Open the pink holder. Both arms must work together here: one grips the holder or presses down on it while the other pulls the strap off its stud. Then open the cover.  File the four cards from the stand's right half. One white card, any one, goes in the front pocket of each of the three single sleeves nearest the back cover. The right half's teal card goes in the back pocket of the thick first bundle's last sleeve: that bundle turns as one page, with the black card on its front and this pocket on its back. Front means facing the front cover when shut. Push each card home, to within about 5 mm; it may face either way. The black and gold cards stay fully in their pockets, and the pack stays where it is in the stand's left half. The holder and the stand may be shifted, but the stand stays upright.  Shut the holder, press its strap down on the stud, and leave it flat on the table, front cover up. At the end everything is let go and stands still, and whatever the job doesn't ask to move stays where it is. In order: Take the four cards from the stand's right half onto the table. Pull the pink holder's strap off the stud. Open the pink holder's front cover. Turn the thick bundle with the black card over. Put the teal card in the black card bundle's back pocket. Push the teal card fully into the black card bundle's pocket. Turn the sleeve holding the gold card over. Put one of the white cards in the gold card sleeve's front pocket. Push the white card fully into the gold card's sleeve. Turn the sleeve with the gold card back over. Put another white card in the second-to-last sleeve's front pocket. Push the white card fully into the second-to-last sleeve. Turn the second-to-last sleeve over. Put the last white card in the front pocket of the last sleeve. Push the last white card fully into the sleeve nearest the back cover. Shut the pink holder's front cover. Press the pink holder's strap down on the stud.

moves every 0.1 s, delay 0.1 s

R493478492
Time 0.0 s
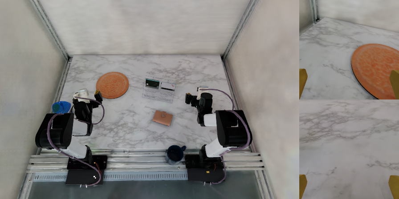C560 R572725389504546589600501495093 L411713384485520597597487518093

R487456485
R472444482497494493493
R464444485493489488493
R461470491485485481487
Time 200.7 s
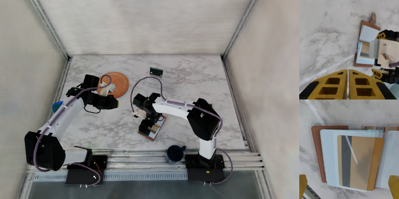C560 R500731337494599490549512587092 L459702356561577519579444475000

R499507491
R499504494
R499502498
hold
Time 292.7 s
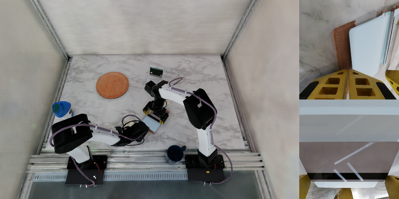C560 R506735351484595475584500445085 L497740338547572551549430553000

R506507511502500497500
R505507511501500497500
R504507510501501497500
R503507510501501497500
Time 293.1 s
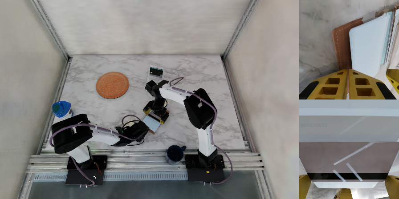C560 R506735351483595475584500445085 L497740338547572551549430553000

R503506510501501497500
R503506510501501497500
R503506509501501497500
R503506509502501497500
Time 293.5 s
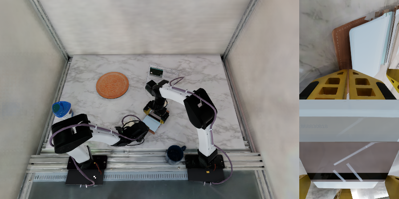C560 R506735352483595474584500445085 L497740338547572551548430553000

R503506508
R502504505
R502503505
R502503504
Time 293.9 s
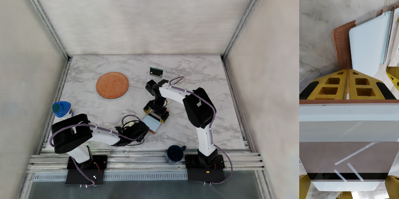C560 R507736353484595474583499445085 L496740338547572551548430553000

R501503504
R501502504
R501502503
R501502503
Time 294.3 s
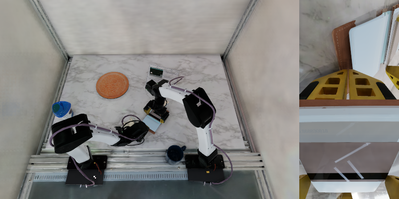C560 R507736353485596475583499445085 L496740338547572551548430553000

R501502503
R501501502 L499501499
R501501502 L499501499500500501490
R501501502
R501501502 L499501499
R501501502 L499501499
R501501502 L499501499
R500501501501500500514 L499501499
R500501500500500500508
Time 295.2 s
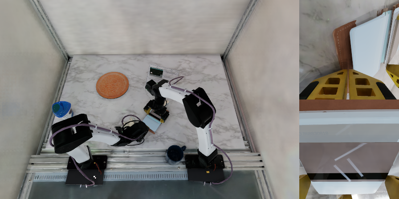C560 R507737354486596477584499445086 L496740338547572551549431553000

R498500497498500502506
R493499494496500504500
R493498493496500504500
R493498494497500504500
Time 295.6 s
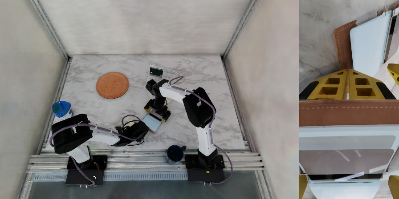C560 R509737356489597479583498445092 L496740338547572551549431553000

R493492494497500504500
R494486495497500503500
R496476496499496502500 L498490497
R499468496499492501500 L496479495
